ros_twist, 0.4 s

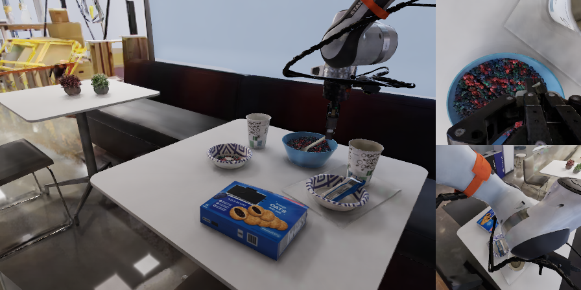R 508 -350 110, -1 0 -100, -24 97 0, 6. Camera 319 514 436, 53 -75 -40, -82 -58 0

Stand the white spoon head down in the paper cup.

twist: {linear: {x: -0.066, y: -0.017, z: 0.098}, angular: {x: 0.00, y: 0.00, z: 0.00}}
gripper: {position: 0.000}
